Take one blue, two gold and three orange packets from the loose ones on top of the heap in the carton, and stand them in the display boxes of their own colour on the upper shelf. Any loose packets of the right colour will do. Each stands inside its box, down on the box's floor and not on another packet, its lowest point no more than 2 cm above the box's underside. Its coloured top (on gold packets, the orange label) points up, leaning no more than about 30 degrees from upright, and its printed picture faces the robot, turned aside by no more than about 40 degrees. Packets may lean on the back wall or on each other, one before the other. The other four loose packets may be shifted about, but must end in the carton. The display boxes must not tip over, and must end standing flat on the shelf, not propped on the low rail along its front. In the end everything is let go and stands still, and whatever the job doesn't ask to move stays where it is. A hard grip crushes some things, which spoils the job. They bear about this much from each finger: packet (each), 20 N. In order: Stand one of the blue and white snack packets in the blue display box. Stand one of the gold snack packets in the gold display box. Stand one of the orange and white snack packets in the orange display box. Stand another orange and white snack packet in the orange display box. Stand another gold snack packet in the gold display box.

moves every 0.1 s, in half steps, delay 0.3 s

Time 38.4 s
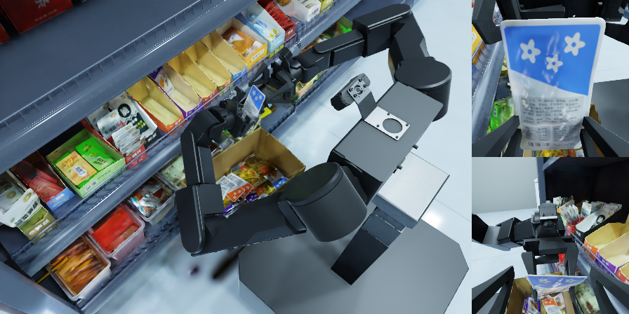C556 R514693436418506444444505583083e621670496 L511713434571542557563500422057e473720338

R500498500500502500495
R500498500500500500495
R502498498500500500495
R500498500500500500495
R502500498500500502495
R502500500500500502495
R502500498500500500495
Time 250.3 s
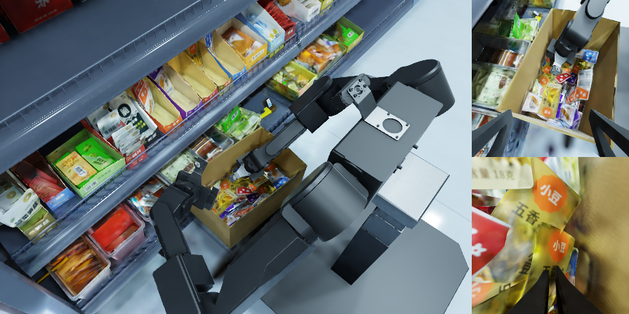C556 R504808437465592519443463573007e571717466 L476743390537566565586501449083e475702287

R523500480
R523500480
R523500480
R523500480
R523500480
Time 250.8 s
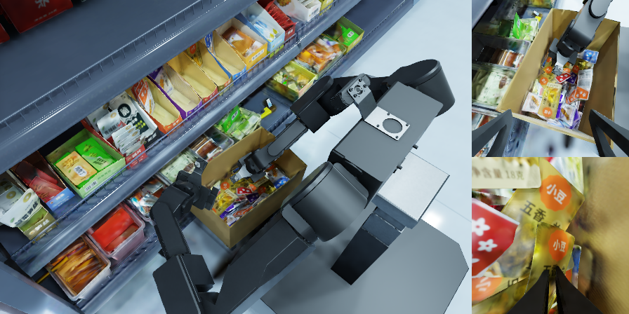C556 R505807435465592519443463573007e572717466 L476743390537566565586501449083e475702287

R523500480
R521500482
R519502482
R518502485
R516502485
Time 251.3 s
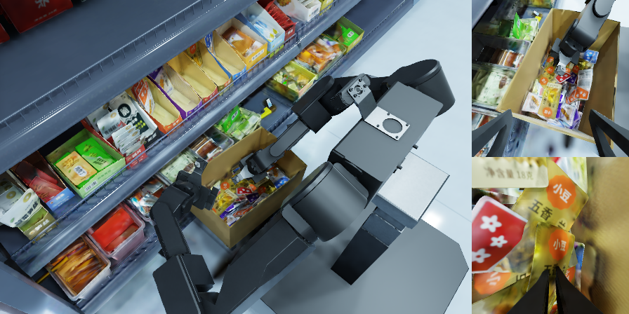C556 R507806434465592519443463573007e573718466 L476743390537566565586501449083e475702287

R500500500500500500500
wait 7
R503500495
R506502491
R510502486
R513502481
R515500479
R516500477
R516500475
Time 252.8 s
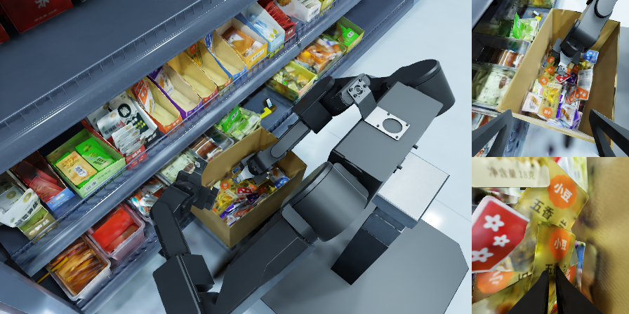C556 R507806434464591520444462574007e573718466 L476743390537566565586501449083e475702287

R518500474
R518500474
R518500474
R518500474
R518500474
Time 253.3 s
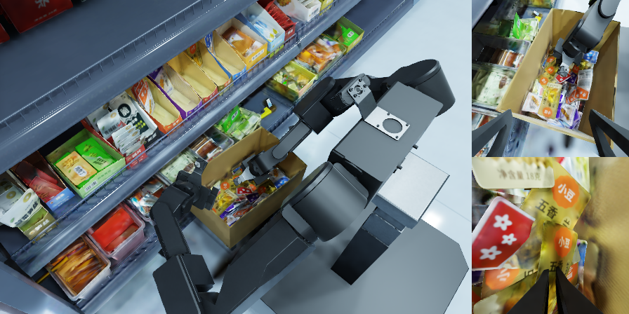C556 R508805433464591521444461574007e573719466 L476743390537566565586501449083e475702287

R518502474
R518502474
R519502472
R519500472
R519500472495496497500
